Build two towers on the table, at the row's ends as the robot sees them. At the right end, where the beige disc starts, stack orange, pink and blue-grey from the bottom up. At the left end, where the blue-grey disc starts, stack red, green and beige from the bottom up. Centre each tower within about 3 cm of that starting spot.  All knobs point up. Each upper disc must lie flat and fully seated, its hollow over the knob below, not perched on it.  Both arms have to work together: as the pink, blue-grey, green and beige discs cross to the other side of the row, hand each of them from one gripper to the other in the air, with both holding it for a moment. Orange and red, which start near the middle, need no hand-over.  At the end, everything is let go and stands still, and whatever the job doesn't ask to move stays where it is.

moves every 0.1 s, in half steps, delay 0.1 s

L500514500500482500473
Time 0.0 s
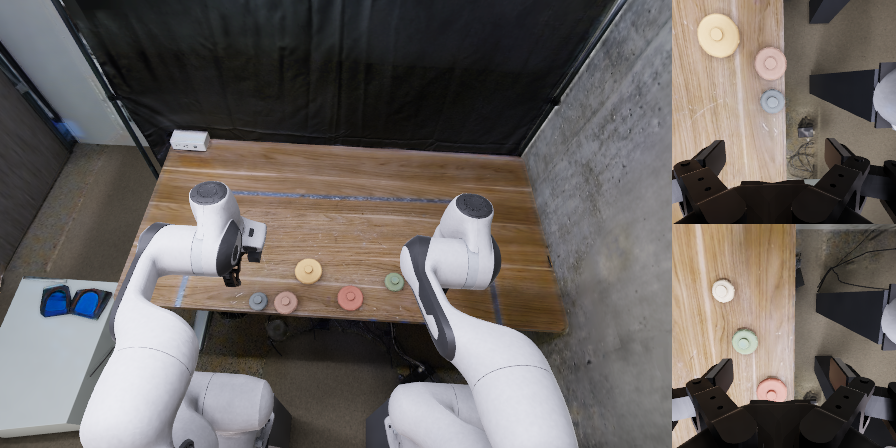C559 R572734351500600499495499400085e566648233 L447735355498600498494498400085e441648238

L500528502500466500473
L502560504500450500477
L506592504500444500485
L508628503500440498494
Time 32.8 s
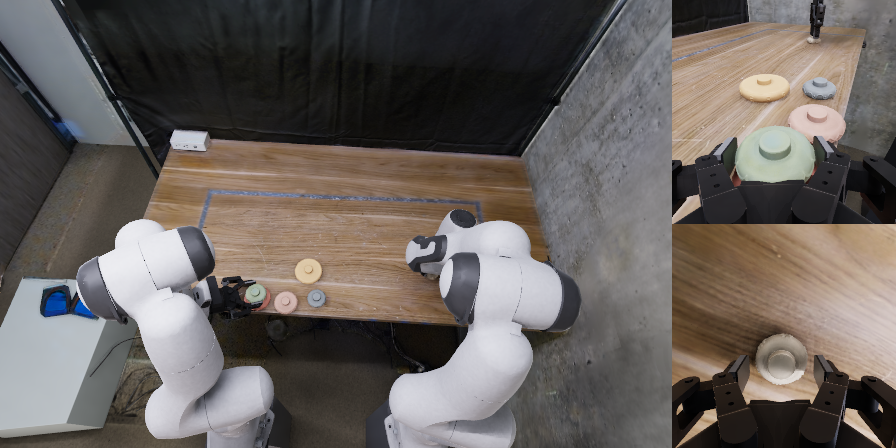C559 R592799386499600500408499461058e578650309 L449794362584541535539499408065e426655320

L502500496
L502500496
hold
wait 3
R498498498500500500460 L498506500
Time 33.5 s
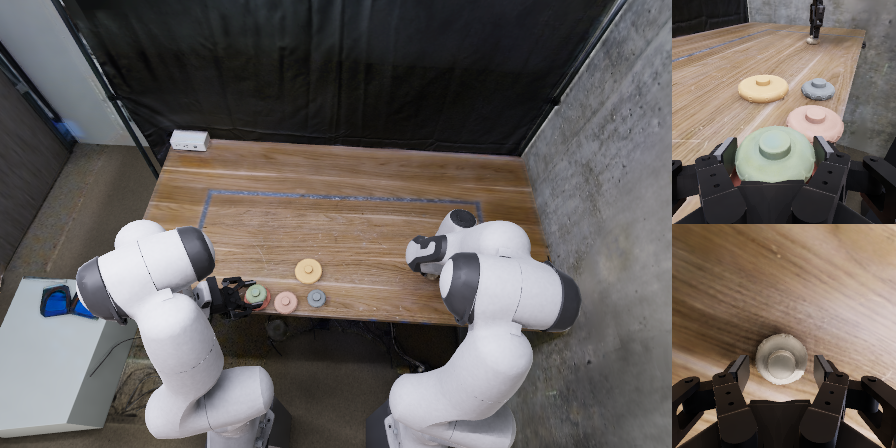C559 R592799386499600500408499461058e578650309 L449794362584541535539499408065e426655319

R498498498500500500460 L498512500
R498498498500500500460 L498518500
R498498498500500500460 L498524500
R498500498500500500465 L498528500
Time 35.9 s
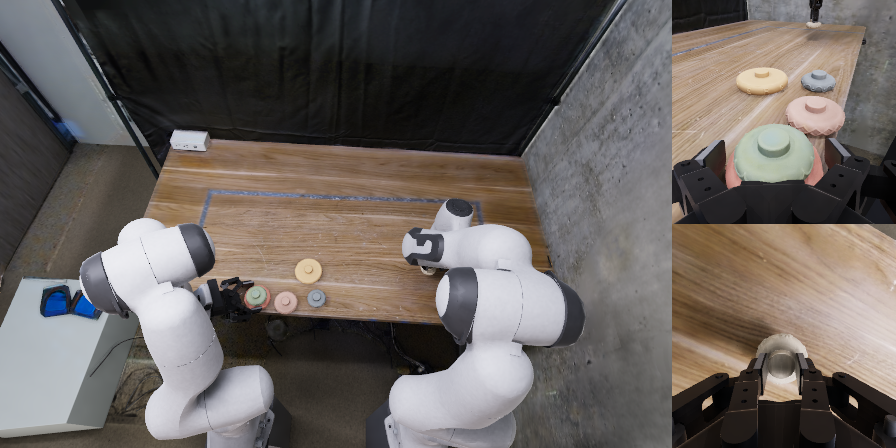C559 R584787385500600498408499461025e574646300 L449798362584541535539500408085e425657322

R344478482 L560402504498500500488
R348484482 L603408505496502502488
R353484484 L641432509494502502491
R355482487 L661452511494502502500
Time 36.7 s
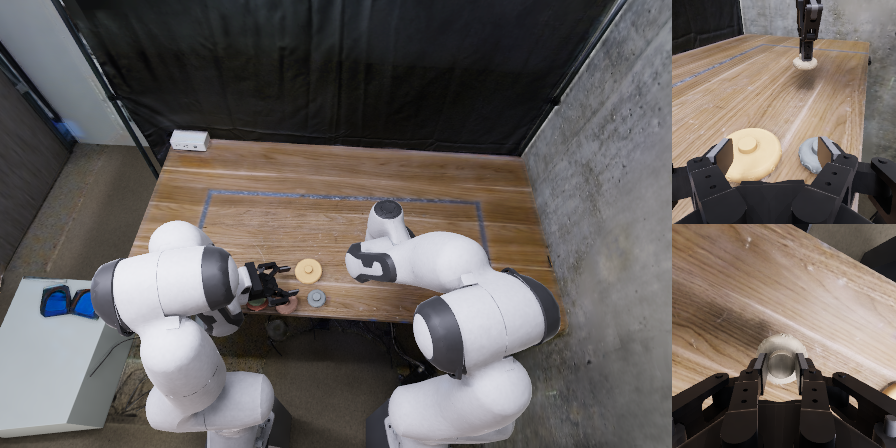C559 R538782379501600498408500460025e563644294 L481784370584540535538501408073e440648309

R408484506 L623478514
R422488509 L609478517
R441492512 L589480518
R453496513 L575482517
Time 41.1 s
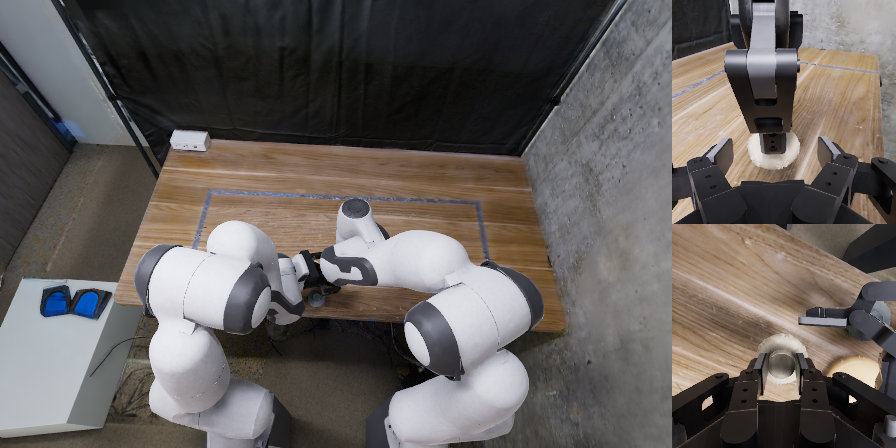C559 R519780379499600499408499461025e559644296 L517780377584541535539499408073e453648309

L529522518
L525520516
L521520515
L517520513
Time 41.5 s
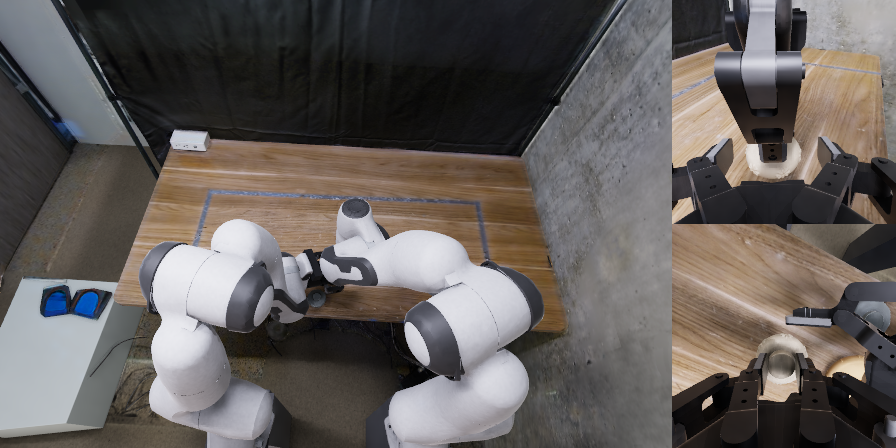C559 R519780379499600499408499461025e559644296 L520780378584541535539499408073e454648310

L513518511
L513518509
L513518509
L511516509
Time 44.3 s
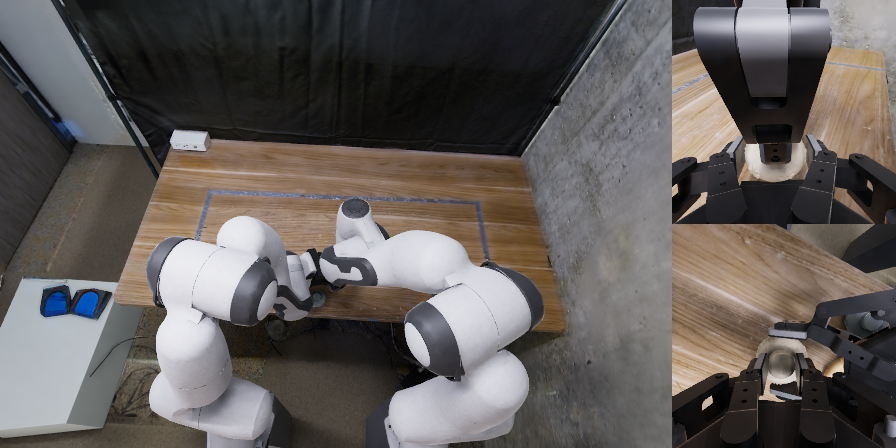C559 R519779379499600500408499461025e559644296 L522783380584542535539499408050e455650313

R502502500500500500519
R502502500500500500511
L502502496
L504504496
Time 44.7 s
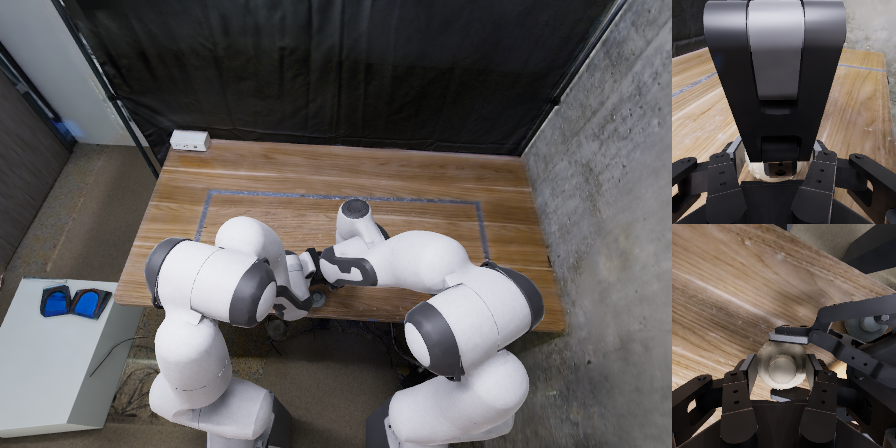C559 R519780379499600500408499461044e559644296 L521782380584542535539500408050e455650312

L504504496
L504504496
L502504496
L502504496
L502504496
L502504496
R500492502 L502504496
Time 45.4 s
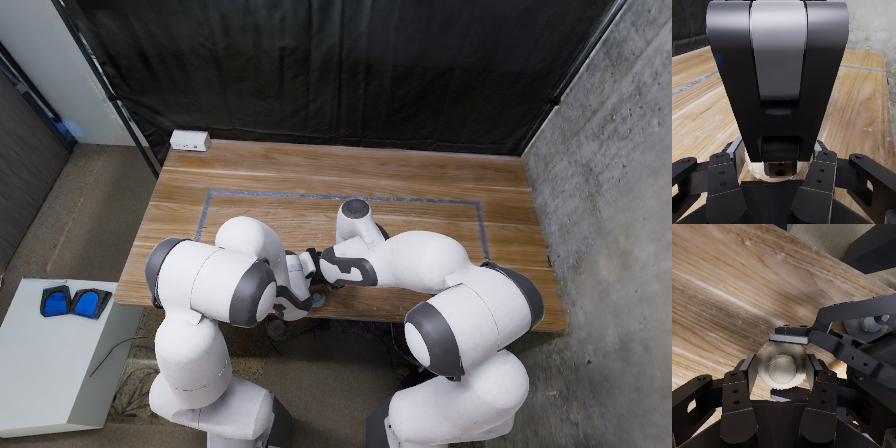C559 R519780379499600499408499461044e559644296 L521782380584542535539499408050e455650312

R500486504 L502504498
R500472504
R500458502
R498448502 L490500503
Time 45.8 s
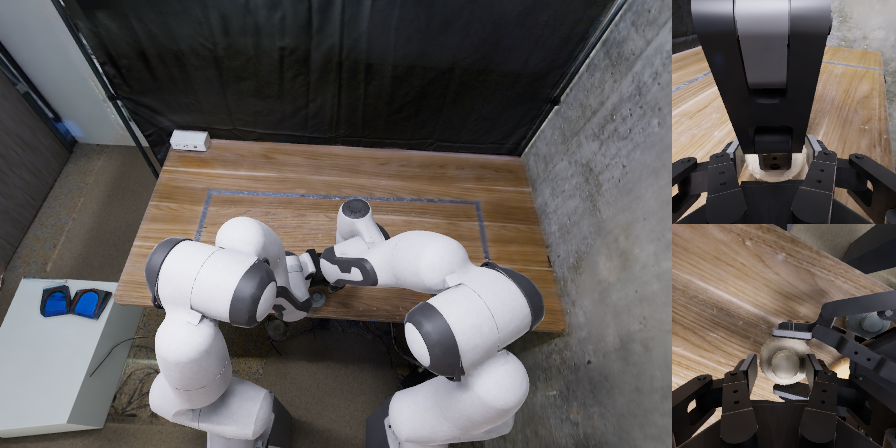C559 R519779379499600500408499461044e560644295 L521783379584542534538499408050e455650312

R500444500 L478498499
R498448498 L449498491
R498456494 L421496487
R484468497 L387492481
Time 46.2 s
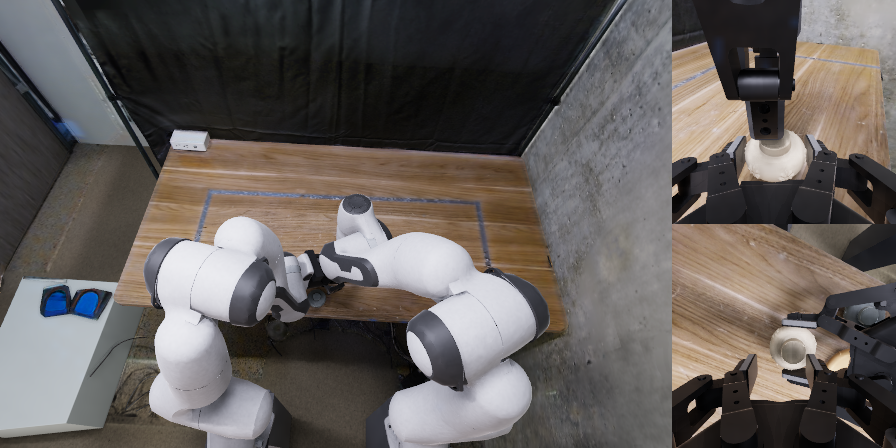C559 R520774380500600501408500462044e560643292 L519784378584543533537498407050e454650312

R472476498 L364486477
R442484504 L352482472504496498490
R414490508496494500500 L350480468504496498490
R389516513496494500500 L351480466504496498490
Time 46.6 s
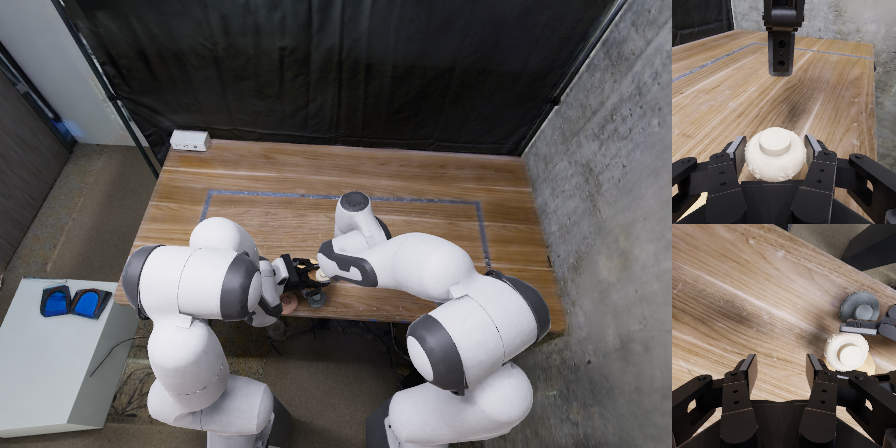C559 R517772381499600502408500461044e559643291 L499785374584543533537498407050e448648311

R377542518496494498500 L353480466504496498490
R383568522494496498500 L360480467504496498490
R391582525496496500500 L364482471504496498490
R404584528496496500514 L372484474504496498490
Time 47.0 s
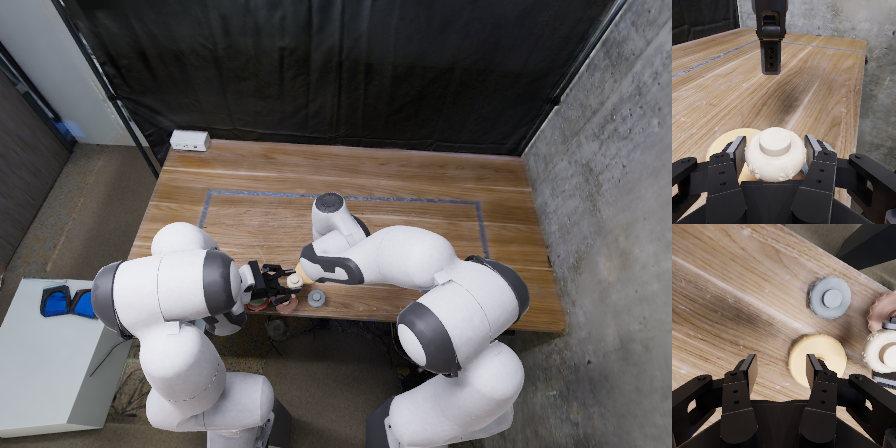C559 R502777381500600500410500457044e556647300 L477784368584543533537497407050e439647307

R412582532498496502514 L380486478
R426572529500498502511 L393488481
R438566528502498502500 L401492484
R456558525e457542543 L413502492
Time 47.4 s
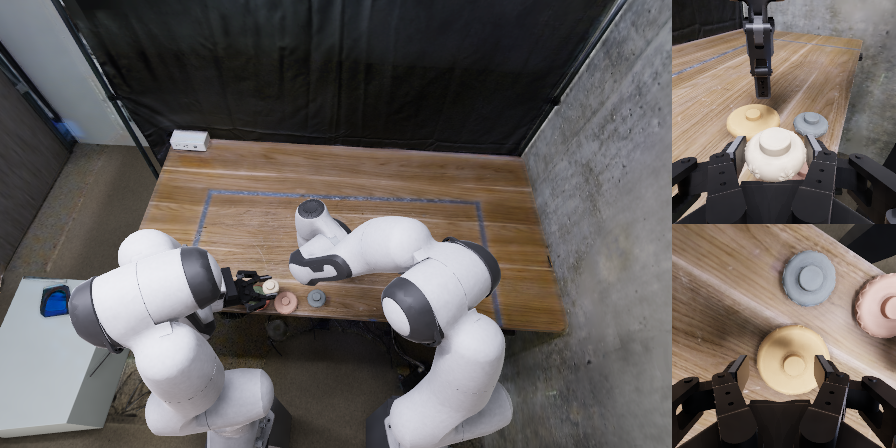C559 R491789383500600498411499454058e551654312 L460783362584542533538497408050e433646305

R469552522502498500500e458534531 L424512497
R477540518 L446528504
R479528513 L464544508
R481514513 L479548509
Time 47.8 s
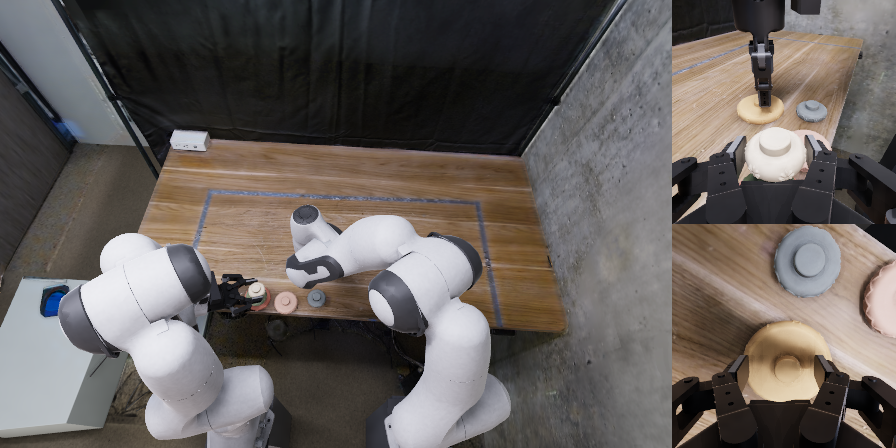C559 R489797384501600498412500453058e547658317 L450783360584542535540497408050e429647306

R483504513 L485546511506502502490
R485498513 L487534513506502502490
R485496511e484502495 L487522517506500502490
R483496511e484502495 L487514519508498501490
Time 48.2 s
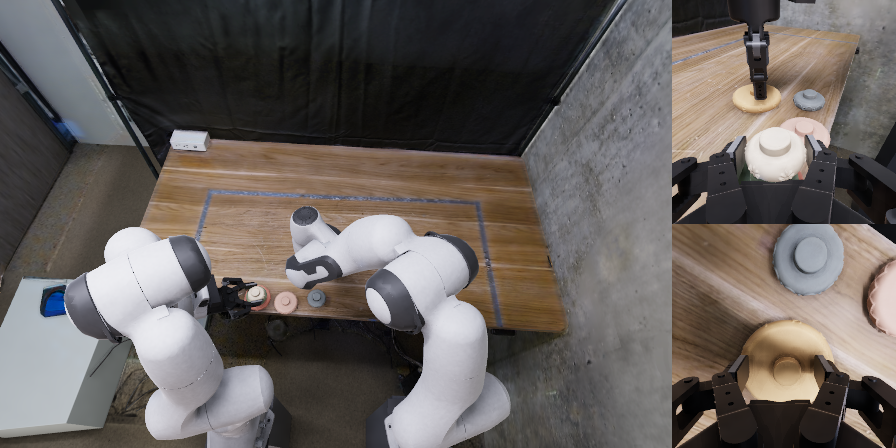C559 R488799385501600498412500453058e545659318 L450788359584542533538496408050e427650311

R484498507 L489508519508498501490
R488498503 L489508519508498501490
R496500502 L489508519508498501490
L489508517506498500490
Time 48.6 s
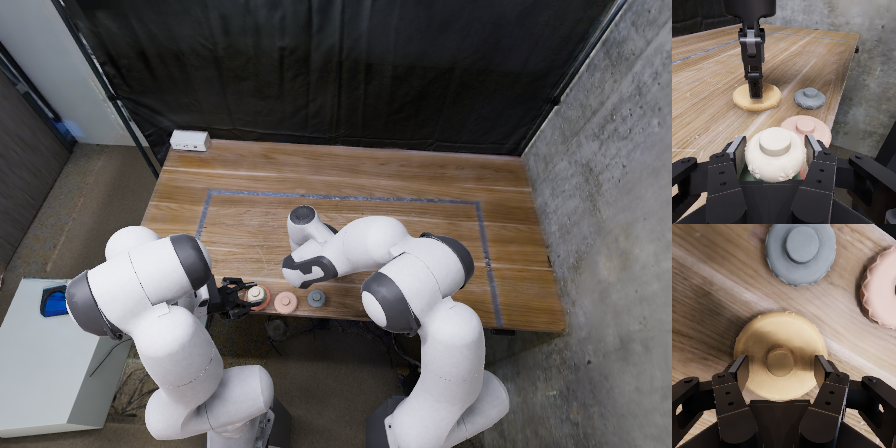C559 R486798386500600499412500453058e544660317 L449789360585542533537497407050e427651312

R504502502 L493506512
L496504506
hold
hold
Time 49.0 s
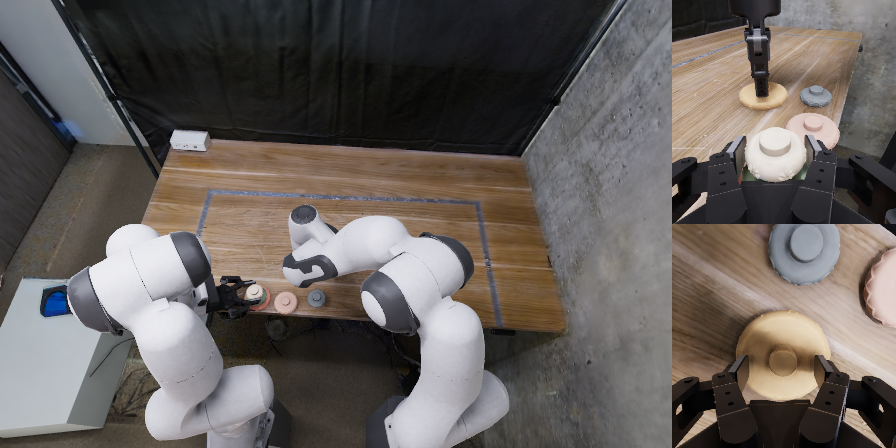C559 R487798386500600499412499453058e544660317 L448790361584541534538499408050e426652314

hold
hold
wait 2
R500498498500500500460 L500502500
R500498498500500500460 L498508500
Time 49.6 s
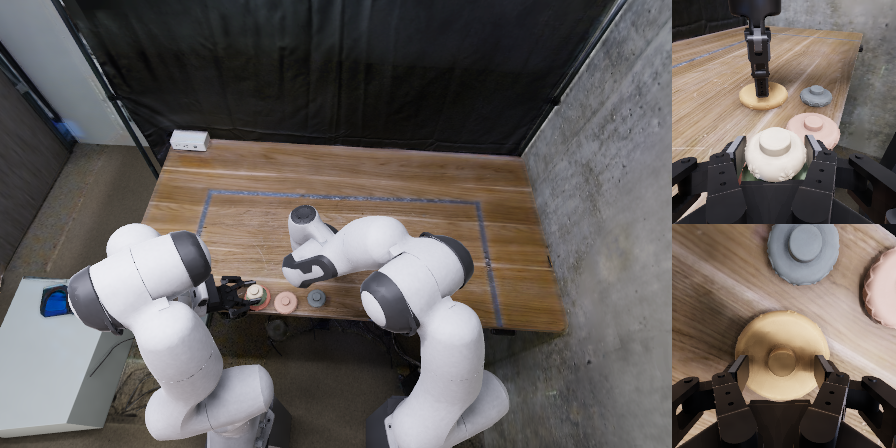C559 R486798386500600499412499453057e544660317 L448790361584541534538499408050e426652315

R500498500500500500460 L498514500
R500498500500502500460 L498520500
R500498500500502500464 L498520500
R500500498500500500474e489498491 L498522500
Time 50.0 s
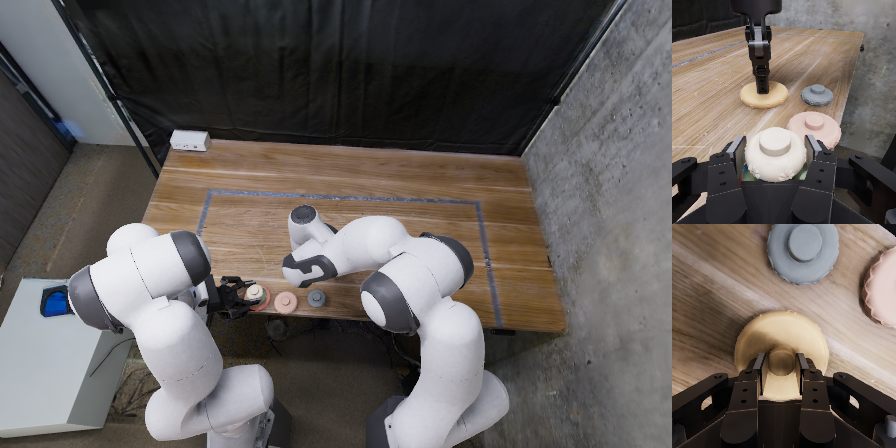C559 R486798386500600499412499453026e543660317 L448791362584541535539499408050e426653315

R500500498500500500475e487498491 L496522502
R500500498500500500475 L498518502
L498512500
L498510500
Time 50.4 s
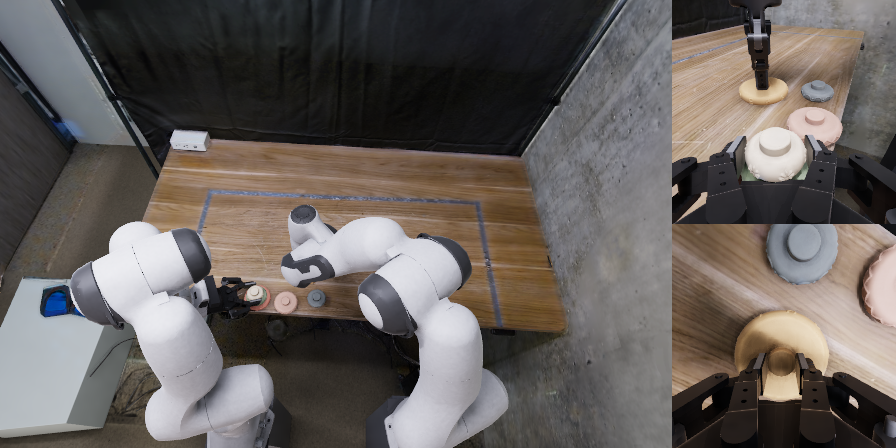C559 R486798386500600499411499454026e542660317 L448793362584541535538499408050e425654317

L498510500
L498510500
L498510500
L498510500
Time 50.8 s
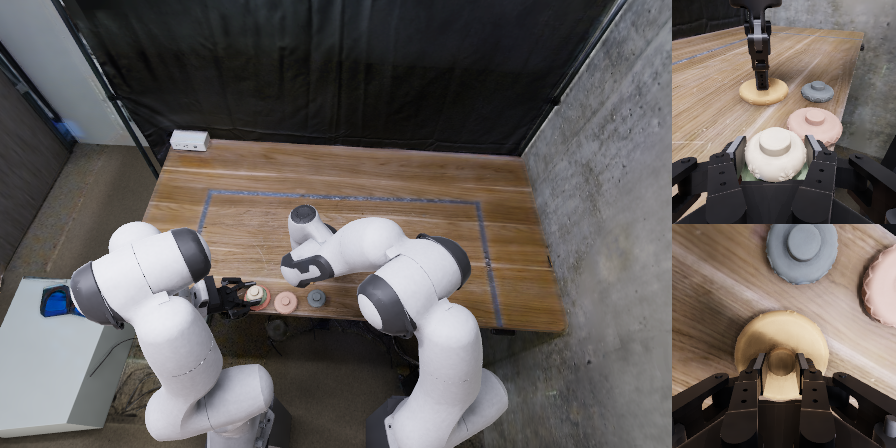C559 R486798386500600499411499454026e542660316 L448793362584541535538499408050e425654318

L498510500
L498510500
L498510500
R502486498 L498506498500500502523
R502472498 L500502496500500504523
R512444499 L500500496500500504523
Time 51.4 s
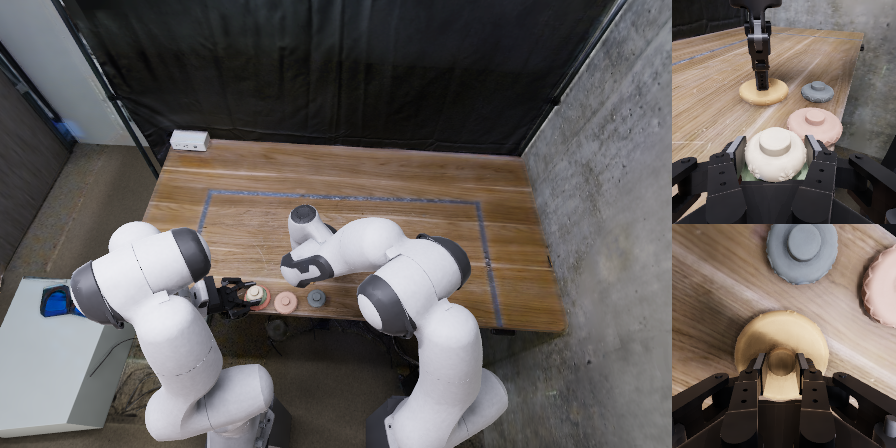C559 R486798386499600499412499453026e542659316 L448793362585540535539499408053e425655318

R524418498 L500498494498500502516
R572420497500510498490 L500488494498500502508
R620430494498518496490 L500478494
R660454492498522496490 L500456494
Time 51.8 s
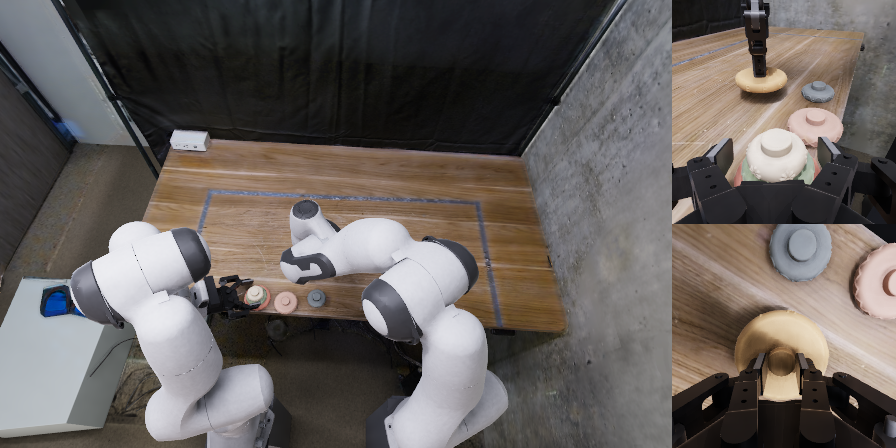C559 R488791387497600501411498455026e545656312 L448793362585540535538499408073e425654317

R680472488498524494490 L500432494
R679482484498526496490 L513410489487492513500
R669484485498526498490 L527394480476484526500
R661484485500526500490 L556406472464478536500
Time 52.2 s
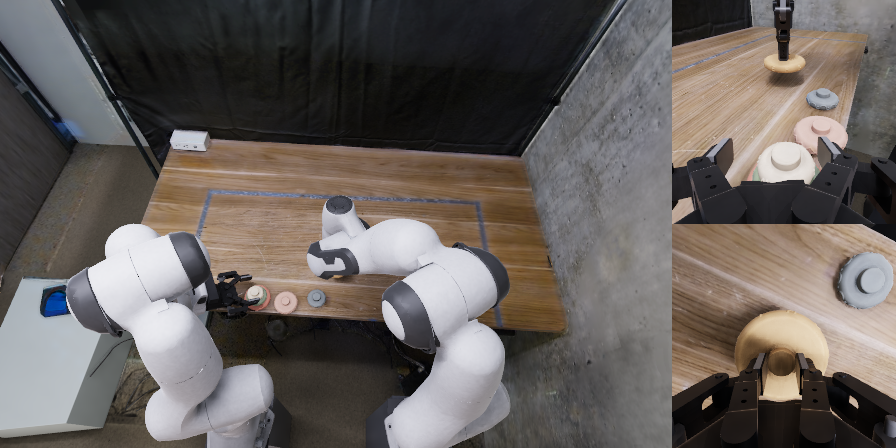C559 R513788387499600499406499466026e553650307 L447788364583543536541498409073e428650310

R658484488500526500490 L586418464461472543500
R656484490502526500490 L602440459461468545500
R654484490502526500490 L601460457461466545500
R648486490502524500490 L587482456461464547500
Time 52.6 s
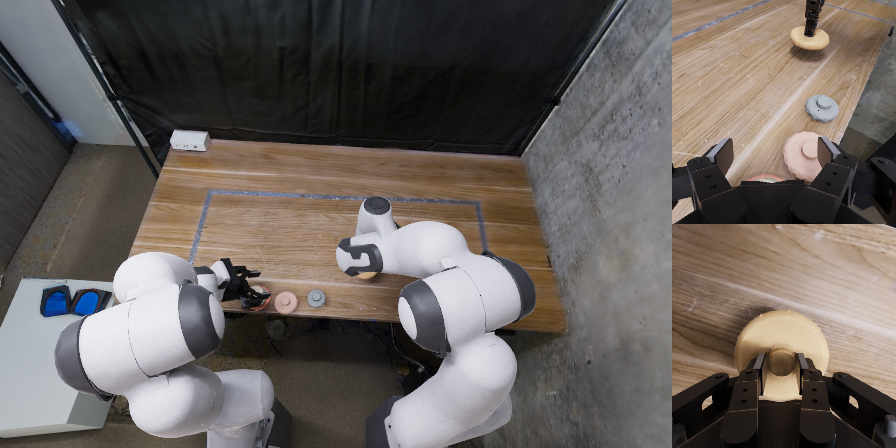C559 R537788387499600499402499479026e560647303 L458780363567566534552490415073e439641285

R642486491500524500490 L572496461461464547500
R634486491500524500490 L548518471463462547473
R626486494500526500490 L531534480463462547473
R618488494500526500490 L507548486463462547477
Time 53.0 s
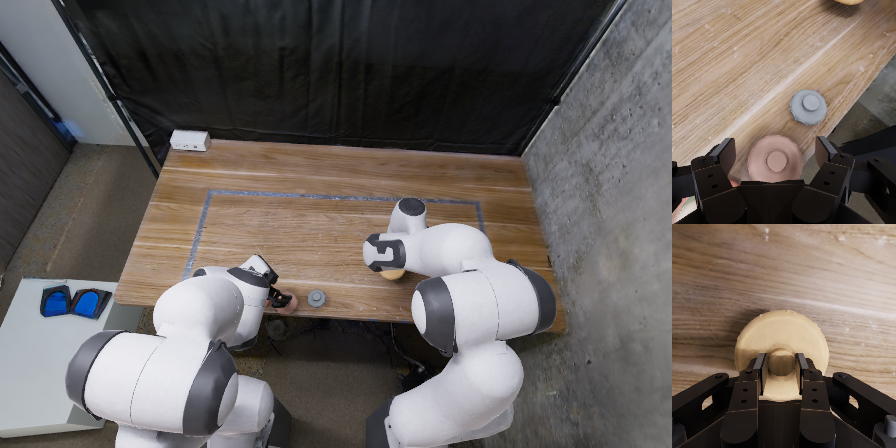C559 R559788387499600499400499492026e565646301 L471781359545586527567488427065e446640273

R612488495500524500490 L494556494461464547485
R604490495500524500490 L488556503461464549494
R598490496500524500490 L486554507461462549500
R588494496500520500490 L485550511465462546500e511510581
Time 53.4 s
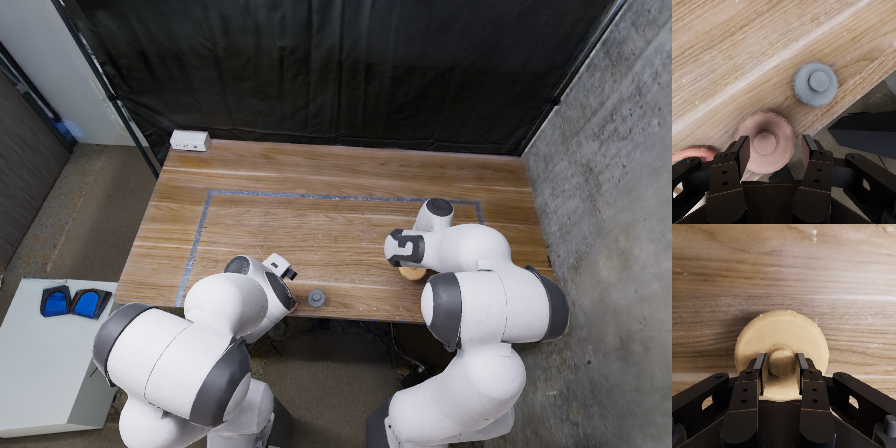C559 R576787386499600499400499505026e569646301 L472788356522597513579490439046e451640279

R582498499500514500490 L487548511469462544500e498512584
R570510499500508500490 L488546507478470534500e487512581
R560524502 L492542505486476525500e481512575
R540538503 L494536504491482515500e480512565
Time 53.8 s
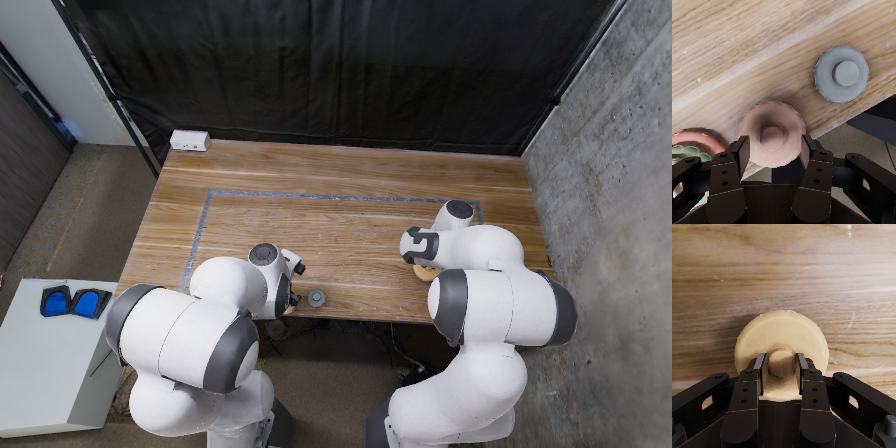C559 R588788385499600500401499512026e571646301 L471794357505600501586497449046e451641288

R526550504 L496528504496488506500
R514550507 L494516506500492504500
R509546507 L493504511504494504500
R507538510 L493498512506496502500
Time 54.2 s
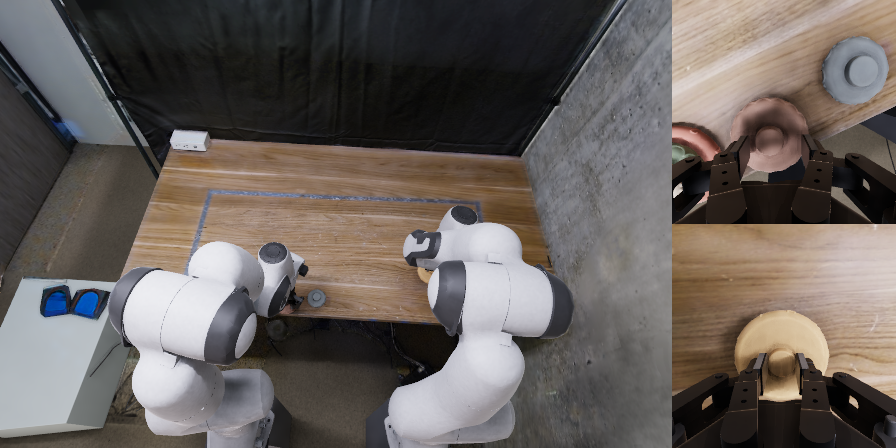C559 R591794385499600500401499513026e572648305 L471799356501600496588498453046e450643296

R505530512 L495494512506496502500
R503518514 L493494512506496502500
R503510514 L493494511506496502500
R501506514 L495494508506498502500
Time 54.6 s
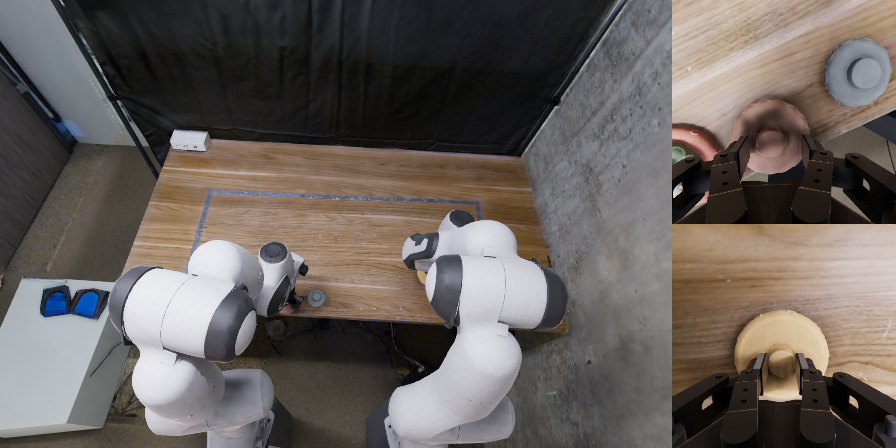C559 R592798384500600500401500513026e572650309 L471799357500600497589498454046e449643297

R501502514 L496496504
R501502512 L498496500
R501502512
R503504510 L500498496
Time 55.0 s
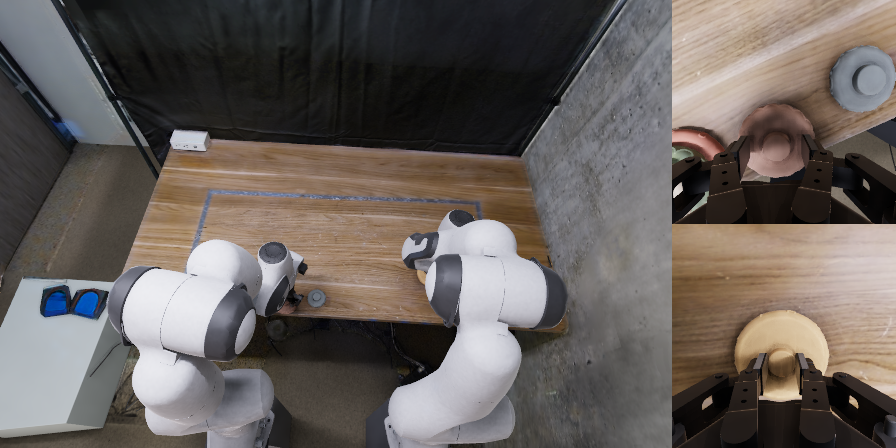C559 R592798385500600500401500512026e572650309 L470799358500600499589499455046e449643297

R502504506 L500498496
R502502502 L500498496
L500498496
L498498496
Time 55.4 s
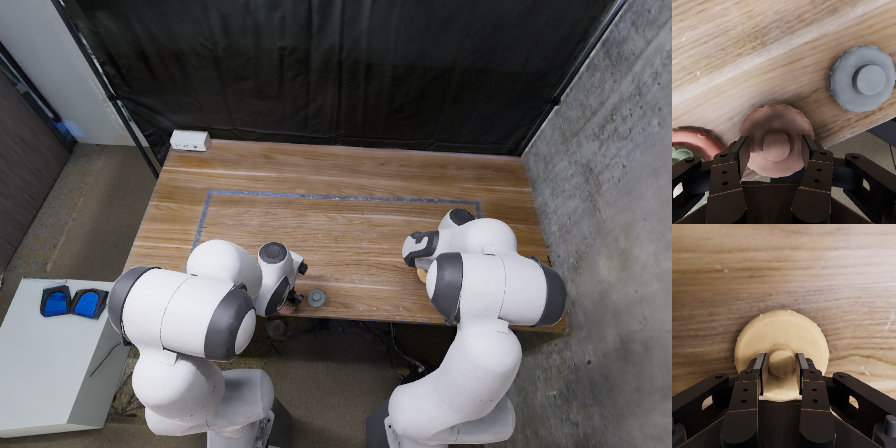C559 R592798386499600500401499513026e573651310 L470799358500600499589499455046e449643297

hold
hold
hold
hold
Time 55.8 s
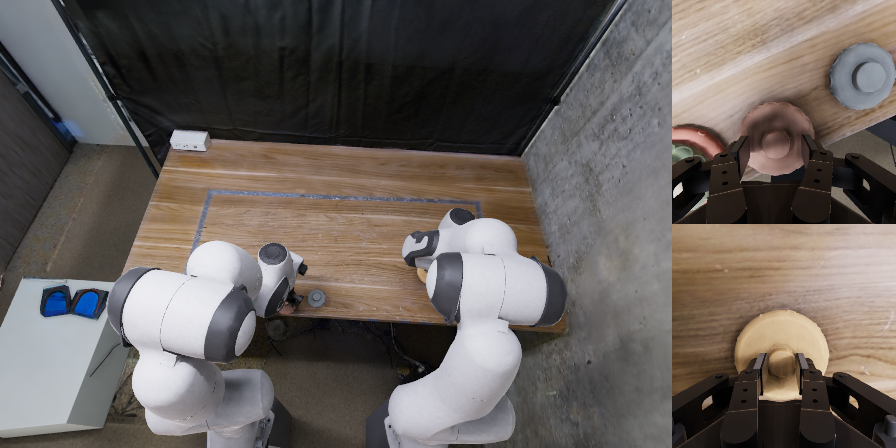C559 R592798386499600500401499513026e573651310 L470799357500600499589500454046e449643296

hold
hold
hold
L502502500
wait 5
R500500498500500500519 L502502500498500500460
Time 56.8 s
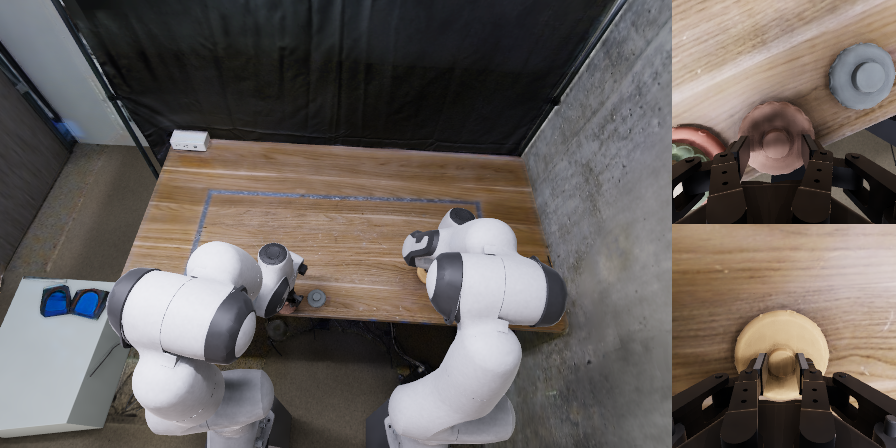C559 R592798386499600500401499513026e573651310 L470798357500600499589500454046e449643296

R500500498500500500519 L502502500498500500460
R500500498500500500519 L502502500498500500460
R500500498500500500511 L502502500498500500467
L500502500498500500475
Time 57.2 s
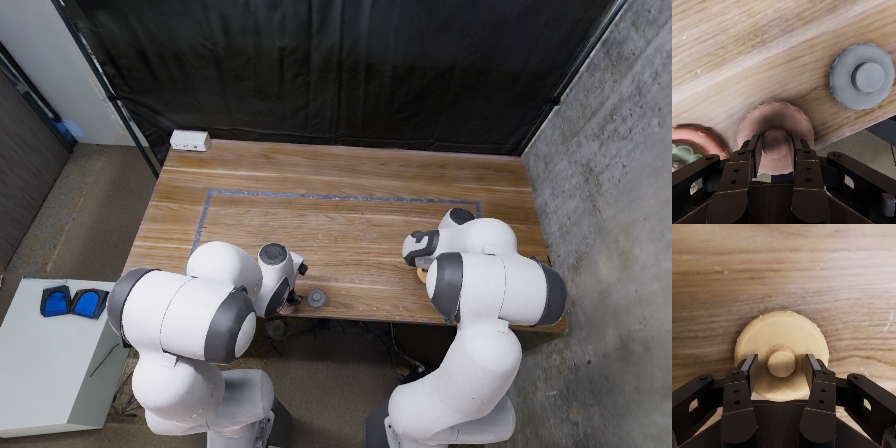C559 R592798386499600499401499513044e573651310 L470798357500600499589500454025e449643296

L500502500498500500475
L500502500498500500475
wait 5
R500492500 L500490500
R500486498 L500478500
R500472498498510506500 L504452502
R498460498495518512500 L506424504
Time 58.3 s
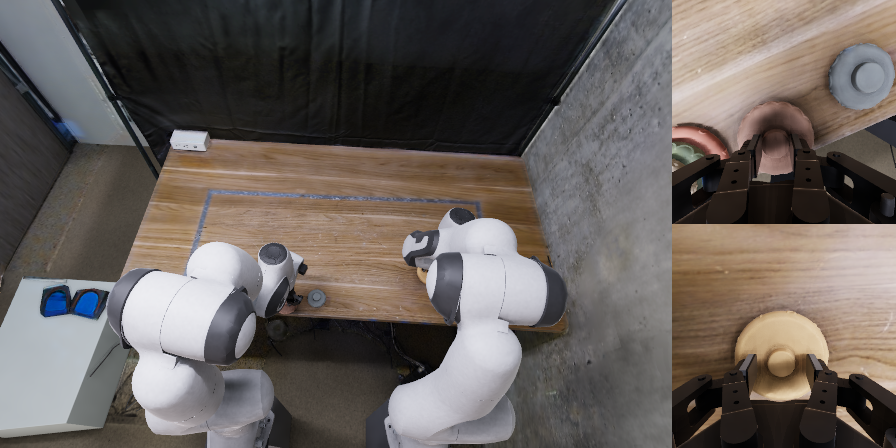C559 R592798386499600499401499513045e573650310 L470798357500600499589500455025e450642294

R490444497489534523500 L539412519
R480434499486546531500 L572408533
R452438499484552535500 L607426545
R430448499482556537500 L630450550
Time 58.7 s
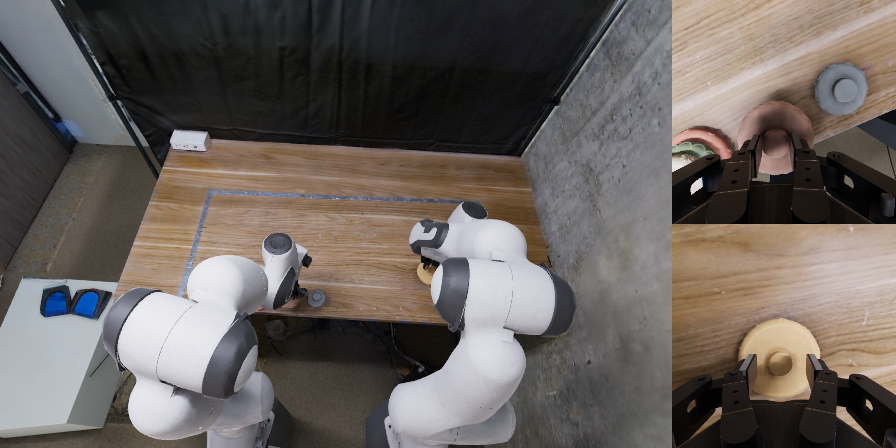C559 R591791384488599494404490528045e574648306 L475788360499600499589501455025e452641286

R408466496482556537540 L640470553
R395480493482556537540 L640482557
R393488491480556537537 L634492557494498496490
R395490491480556537528 L628496560492498497490
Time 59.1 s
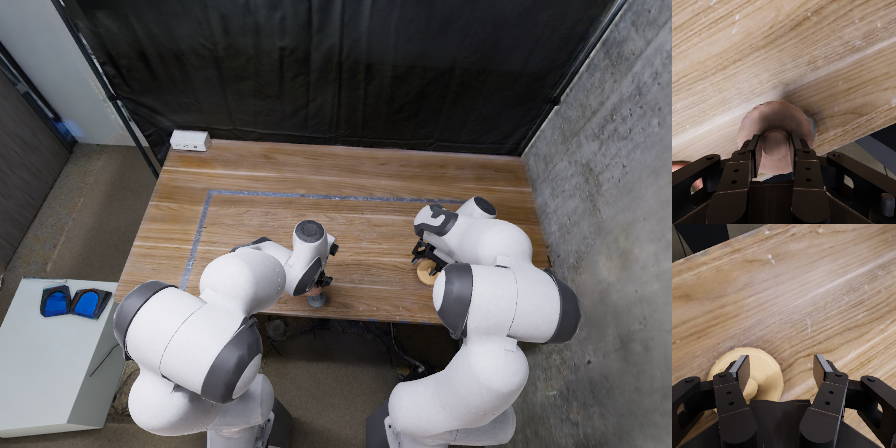C559 R578786382468594491418477553062e574647303 L494781368498600502589502454025e454641288

R397492489480558537519 L616498555492498497490
R399492487480558537510 L608498551492498499490
R399492485478558537500 L591498544492498499490
R401492484478558537500 L579498537494500498490
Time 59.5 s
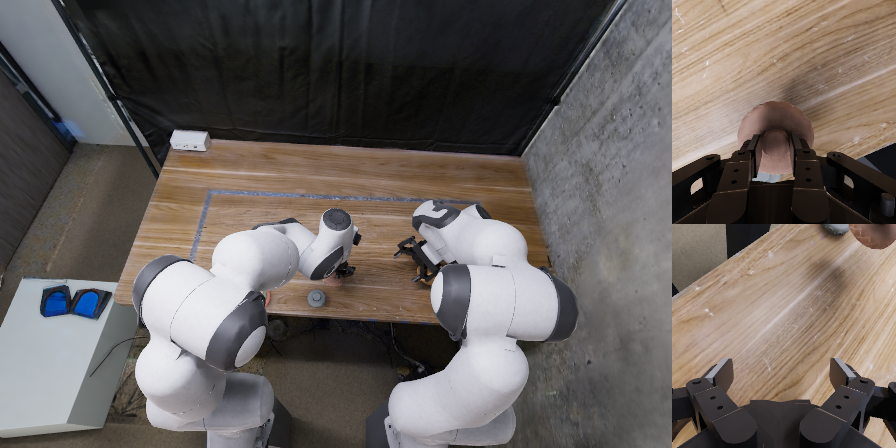C559 R563785380448585493441470575085e573647303 L510780375499600502589501455025e455644299

R403490484478558537500 L560498530494500498490
R407488486480558537500 L546498525
R413488486480558537500 L529498518
R419486487478558537500 L517498513
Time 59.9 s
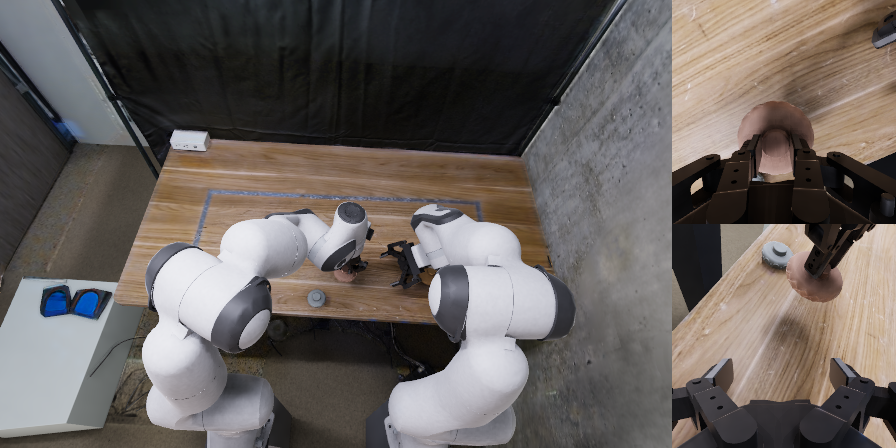C559 R548785378431573502471470591085e572647303 L519780378500600501589500455025e456647305

R429486489478556535500 L511498509
R435486490478556535500 L506496506
R443486494478556535500 L506496506
R449488493478558537500 L504496506
